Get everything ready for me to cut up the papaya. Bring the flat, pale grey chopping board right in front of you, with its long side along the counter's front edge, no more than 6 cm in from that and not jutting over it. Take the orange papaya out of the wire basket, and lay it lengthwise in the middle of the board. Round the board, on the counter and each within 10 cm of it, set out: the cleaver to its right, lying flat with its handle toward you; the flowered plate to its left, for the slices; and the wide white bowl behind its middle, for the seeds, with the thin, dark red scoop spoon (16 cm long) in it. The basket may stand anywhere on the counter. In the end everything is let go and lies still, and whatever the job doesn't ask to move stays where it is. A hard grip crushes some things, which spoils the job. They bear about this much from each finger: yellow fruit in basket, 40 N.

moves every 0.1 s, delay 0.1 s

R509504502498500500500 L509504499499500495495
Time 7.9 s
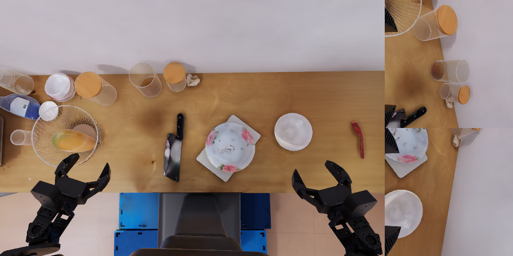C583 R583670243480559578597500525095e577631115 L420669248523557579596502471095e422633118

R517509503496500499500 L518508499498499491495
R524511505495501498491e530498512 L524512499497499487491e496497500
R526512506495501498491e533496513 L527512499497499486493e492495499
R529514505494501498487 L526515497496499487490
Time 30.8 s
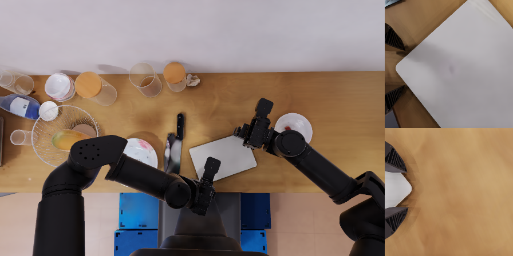C583 R547728268499600503593502462051e604641208 L502730215500600499592499461049e428632240

R499500503
hold
hold
hold
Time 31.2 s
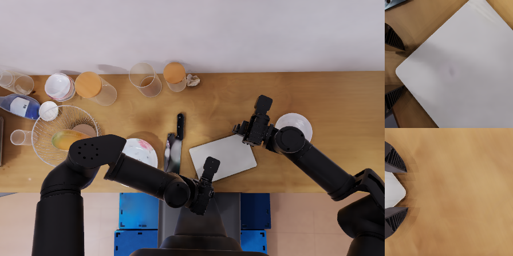C583 R547728269499600503593502462050e603641209 L501731215500600499592500461049e427632240

R500495499500501500500 L500494499
R502489500500502500500 L500488497
R504487500500504500500 L499478501500505500500
R506489499500506500500 L497472506500509500500
R506494495500508500508 L496481513500514499500
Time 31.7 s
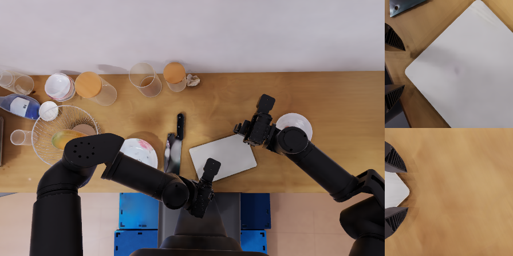C583 R548724268499600503591502458050e605640208 L500723215499600499589500455049e427628242

R507498493500510500508e509495494 L496493514500518499500
R507500492499511500512e509495494 L494499516501520500500
R508500492499511499508 L494500515501520501500
R507501491499511499510 L493500516501520501500e504490505
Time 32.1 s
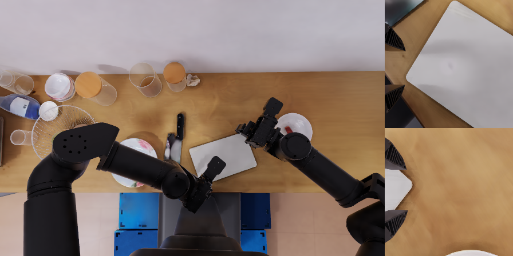C583 R551723265500600502582501443063e608639204 L498722220500600498570499429049e428619247

R507502491500511500507 L494500516501520500500e503493503
R508501491500511500510 L496499515500518499500
R508501492500512500507 L495498515500519500500
R507501492499512500509e507496495 L495499516500520501500
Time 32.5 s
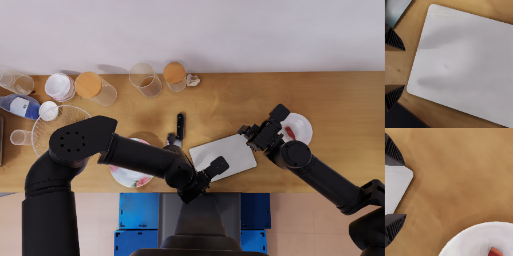C583 R553724262500600501571501430073e609639201 L495721225500600498548498412049e431615249

R508501492499511500507e507495496 L494500515501520501500e506495503
R508500492500510500508 L494499515501519500500e502499501
R507501491500511500505 L496499512499518499500
R507501491500511500506 L496499514500519500500
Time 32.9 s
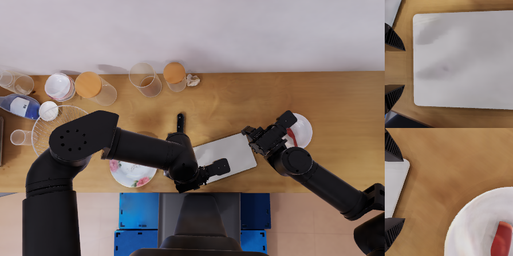C583 R556724259500600501561501420080e611639198 L493722230499600498524498403049e433612250

R507501492500511500500 L497498515501520500500
R507501493499512500505 L496498513500520500505e501499500
R507501493499512500500e504497498 L495498512500520500505e498501499
R506501492500510500500e505496499 L497499510499519499500
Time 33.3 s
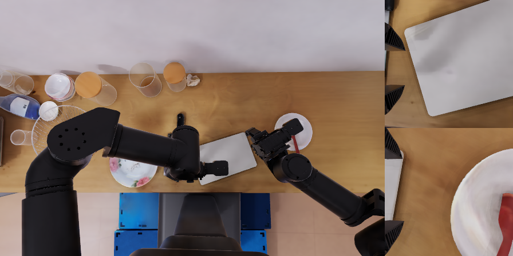C583 R558725256500600500546500411085e612639195 L491721236498600499495499400052e435609251

R507500493500509499500 L496499510499519500500
R506500493500509500500 L494499512500520501500
R506501492499509500500 L495499511500520500500e499487502
R503501495500505500500 L493499511500520500500e496488501
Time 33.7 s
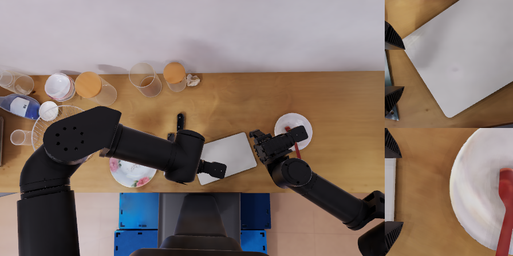C583 R561725253500600500534500406086e613638194 L489721242498600498463498407054e435603252

L493499509499519500500
Re502495505 L493499511500520500500
Re503494507 L493499513500520500500
R502499501 L492499512500520501500e496488500
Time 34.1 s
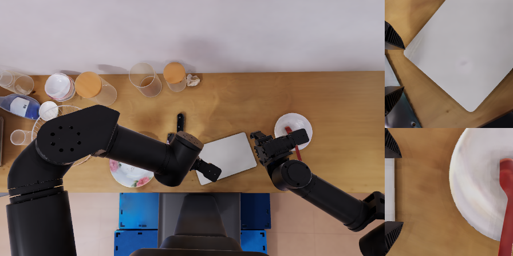C583 R561725253500600500533500406086e613638194 L487721246498600498442497419054e435598253

L492499513500520501500e493492499
L493501509499519500500
L492500511500520500500
L492500514500520500500
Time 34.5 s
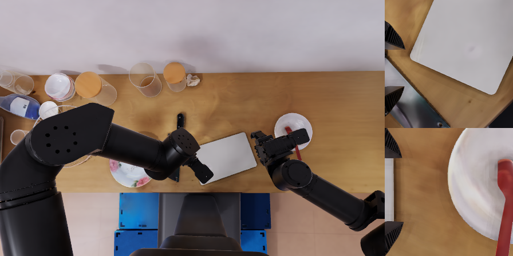C583 R561725253500600500533500406086e614637195 L485721251498600499420497439054e433593253

L492500514500519500500e490498498
Re502495506 L492500514500519501500e487502498
Re502495507 L494501511499519500500
L495500512499520500500
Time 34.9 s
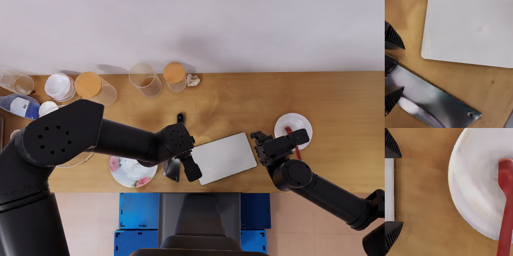C583 R561725253500600500533500406086e614636196 L483721256498600499406497465054e431591253

L492500514500518501500e493501499
L495500509500511500500e489507498
L498501505500508499500
L499500505500511499500
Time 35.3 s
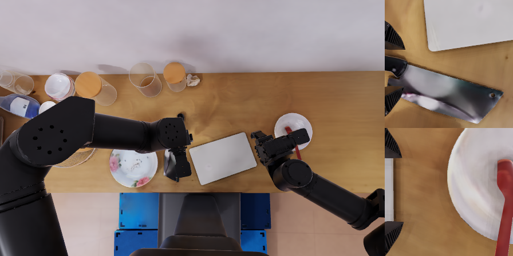C583 R561725253500600500533500406086e614636196 L481720260497600500401497484054e430591252

L498500507500511500500
L498499506500508501500e492508498
Re501496506 L499499505500507500500e489510498
Re501495506 L500501503499507499500
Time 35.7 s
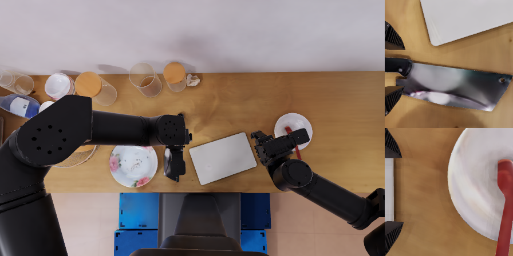C583 R561725253500600500533500406086e614635197 L479720262496600500400496497054e429591252

L500500504499508499500
L499500505500508500500
L499500504500504500500e496505499
Le494506499
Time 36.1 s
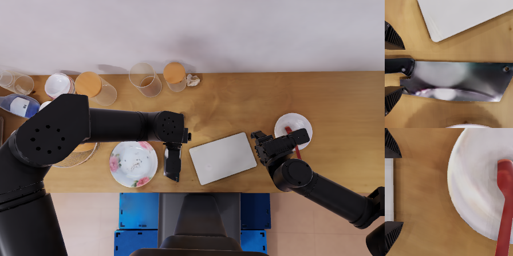C583 R561725253500600500533500406086e615635198 L479720264496600501400496507054e428592252

L502501499
L502500499
hold
hold
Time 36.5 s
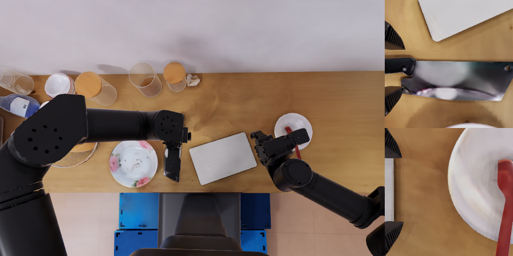C583 R561725253500600500533500406086e615634198 L479720264497600500400497507054e427594252

L501502499
L501504499
L500505499
L500506500
L499507500e494513498
L499505499e492513497
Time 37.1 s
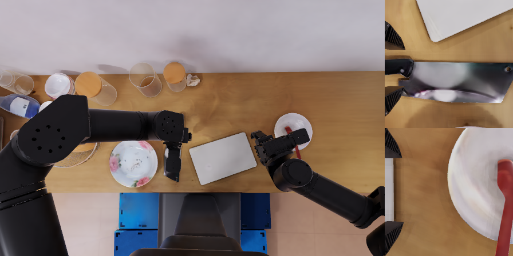C583 R561725253500600500533500406086e615634198 L479722264497600500400497507054e427596252

L500505498
L501505499
L500506499
L500504499
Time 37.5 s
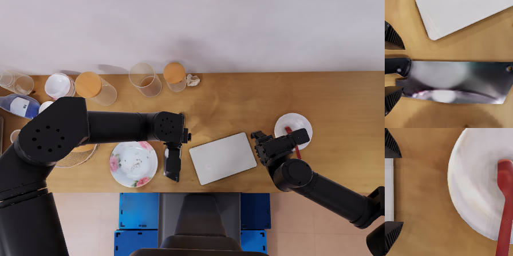C583 R561725253500600500533500406086e615634198 L479724264497600500400497507054e426599251

L500504500e496509498
L499506500e496511497
L500507498
L500504499
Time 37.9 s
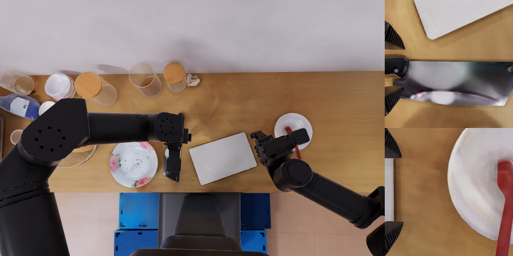C583 R561725253500600500533500406086e615634198 L479726263497600500400497507054e425601251

L500504500500499501500
L500505500
L500505500e497508498
L500504501e495508497
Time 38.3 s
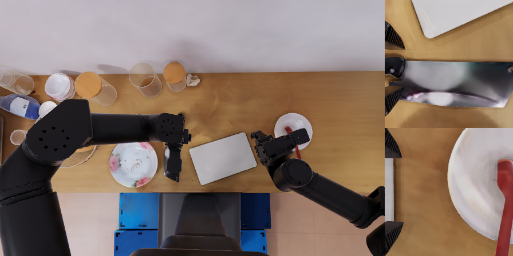C583 R561725253500600500533500406086e615634198 L479728263496600500400496507054e425603251

L500503499
L500503499
L499503500
L500503501
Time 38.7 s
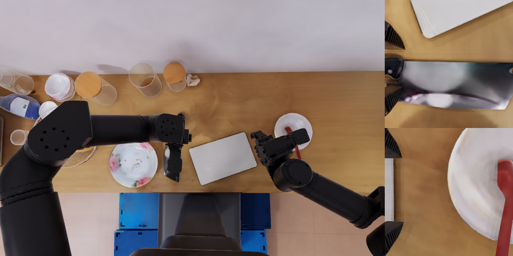C583 R561725253500600500533500406086e615634198 L479729263496600500400496506054e425605250

L500503500
L500504499
L500504500e496507498
L500504500e496507497
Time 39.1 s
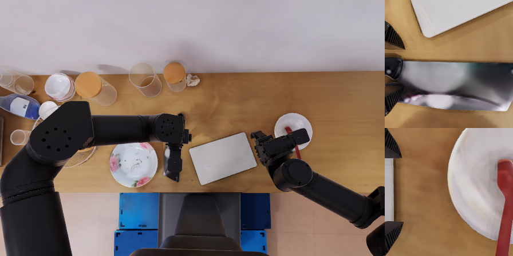C583 R561725253500600500533500406086e615634198 L479730263496600500400496507054e425606250

L500503499
L500500500
hold
hold
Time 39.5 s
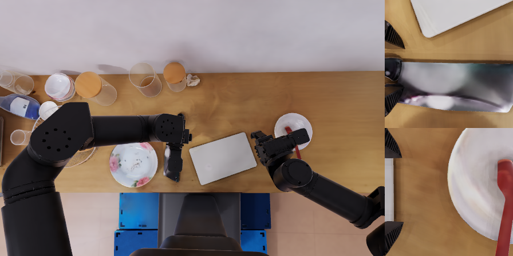C583 R561725253500600500533500406086e615634198 L479731264496600500400496506055e424607250

hold
L500497500
L500494500
L500495500500500500460
L500497500500500500460
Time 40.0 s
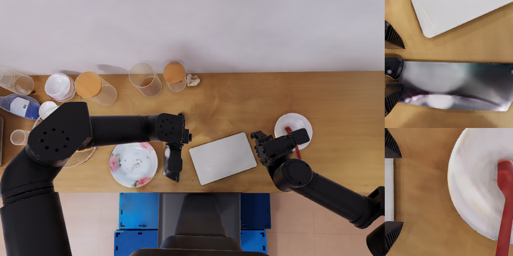C583 R561725253500600500533500406086e615634198 L479729264496600500400496506047e424607250

L500499500500500500460
L500500499500500500467
L500500499500500500467
L500500500500500500467
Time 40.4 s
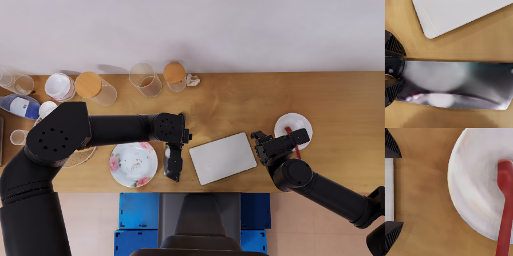C583 R561725253500600500533500406086e615634198 L479729264496600500400496506034e423606250

L499490500
L499480500
L501464501
L503453503
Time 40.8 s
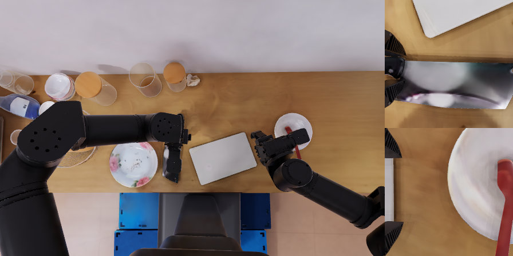C583 R561725253500600500533500406086e615634198 L478722263495600499400495506034e421603249

L503467504e486486497
L503487503e493498497
L501499499
L502500498
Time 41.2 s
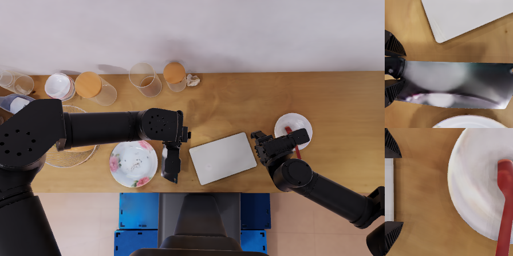C583 R561725253500600500533500406086e615634198 L479714264496600500400496506034e417598249

hold
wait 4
R501509499
R502518497
R502523495498501500500
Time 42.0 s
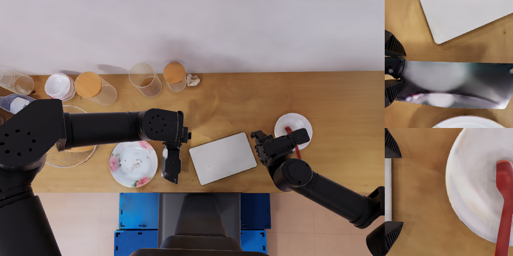C583 R562728253500600501533501406086e614635198 L479714264496600500400496506034e417599249

R500522495
R494514496
R489507492
R484503488500503500500
